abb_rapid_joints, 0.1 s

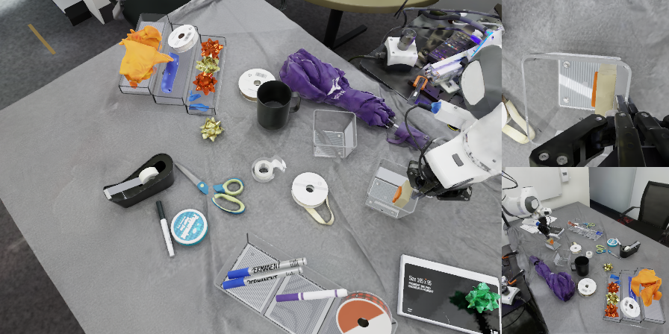R joints -34 18 39 -145 -48 155 23, 443 67 84, 5 -12 -99, -38 92 -13, 3. Camera 902 52 777, -31 -34 -89, -74 67 0
MoveAbsJ [-33.7,18.4,38.8,-144.9,-47.6,154.8,23.5], vmax, fine, tool0;
g_MoveTo 2.8;

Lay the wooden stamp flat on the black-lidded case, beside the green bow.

MoveAbsJ [-33.0,19.2,37.8,-144.7,-49.2,155.2,24.6], vmax, fine, tool0;
g_MoveTo 0.0;
